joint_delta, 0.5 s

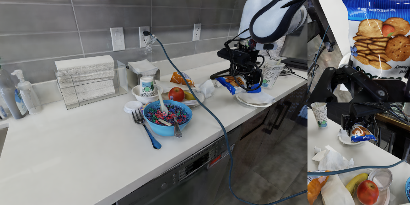R joints 27 20 -25 -133 2 150 107, 512 -7 84, -3 -12 -99, 96 -28 0, 81. Camera 194 667 367, 73 -46 -50, -54 -84 0

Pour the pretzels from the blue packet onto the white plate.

R501494499496498500501480
